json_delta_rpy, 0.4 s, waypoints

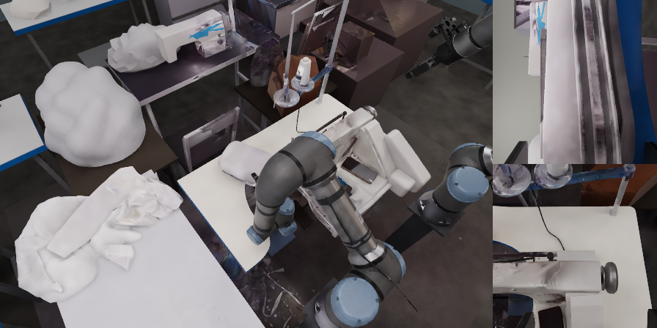R 375 -371 563, 51 -1 -86, 0 -100 1, 87. L 637 149 34, 99 -16 -7, -7 1 -100, 88. Camera 66 626 1201, 46 -35 -81, -62 -79 -1

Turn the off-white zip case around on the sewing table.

{"left": {"position": {"x": 5.8, "y": -2.0, "z": -1.1}, "rotation": {"roll": 0.0, "pitch": 0.0, "yaw": 0.1}}}
